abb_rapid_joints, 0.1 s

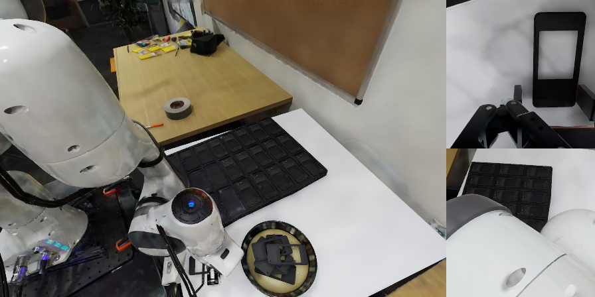R joints -44 36 1 -142 -9 178 -7, 333 -285 21, 0 0 -100, 46 89 0, 63. Camera 304 -496 696, 31 63 -71, 85 -52 -10
MoveAbsJ [-44.1,35.9,1.3,-141.5,-9.3,178.0,-7.3], vmax, fine, tool0;
g_MoveTo 63.4;

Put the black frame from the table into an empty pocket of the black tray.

MoveAbsJ [-43.0,35.2,0.6,-144.1,-9.2,179.7,-6.8], vmax, fine, tool0;
g_MoveTo 63.5;
